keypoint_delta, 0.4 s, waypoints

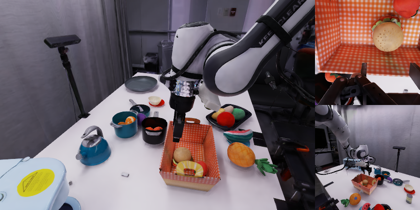R 67 379 447, -6 100 4, -15 4 -99, 68. Camera 525, 0 51 86, 100 0 0

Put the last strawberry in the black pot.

R579485444516504484515497493
